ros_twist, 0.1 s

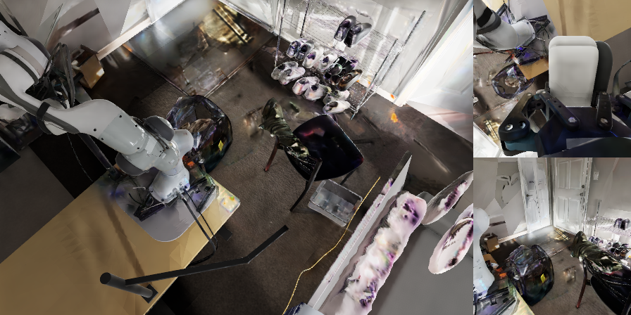R -217 244 635, 0 0 -100, -86 51 0, 68. Camera -357 -661 1504, 38 29 -88, 61 -79 1

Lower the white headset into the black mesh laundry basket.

twist: {linear: {x: 0.280, y: 0.074, z: -0.004}, angular: {x: -0.03, y: -0.02, z: -0.48}}
gripper: {position: 0.028}
